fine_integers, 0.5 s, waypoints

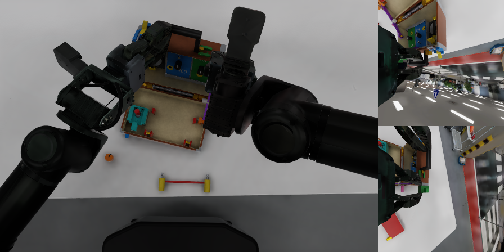R 569 -100 180, 59 -15 -79, -23 -97 1, 27. L 622 37 193, 76 -55 -35, 36 -8 93, 18. Camera 303 -1 843, 17 -1 -98, 2 -100 2
56928,-9968,18038,28757,-3256,9800,2719,62168,3694,19322,16763,10186,5385,1757

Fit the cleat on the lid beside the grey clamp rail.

57069,-8703,17759,28749,-3266,9826,0,61859,3758,18347,16983,10303,5227,0
